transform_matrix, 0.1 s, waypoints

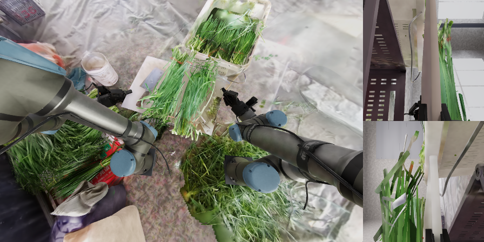R 442 -169 331, 77 63 -1, 0 0 -100, 8. L 391 379 341, 45 -89 1, 0 2 100, 14. Camera 64 13 931, 28 7 -96, 9 -100 -5
right matrix: 0.633 -0.005 0.774 0.442 -0.774 -0.004 0.633 -0.169 0.000 -1.000 -0.006 0.331; gripper: 0.008
left matrix: 0.895 0.000 0.446 0.391 0.446 0.017 -0.895 0.379 -0.007 1.000 0.015 0.341; gripper: 0.014

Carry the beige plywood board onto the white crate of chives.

right matrix: 0.633 0.000 0.774 0.443 -0.774 -0.003 0.633 -0.169 0.002 -1.000 -0.002 0.355; gripper: 0.001
left matrix: 0.895 -0.001 0.445 0.391 0.445 0.014 -0.895 0.379 -0.006 1.000 0.013 0.363; gripper: 0.001
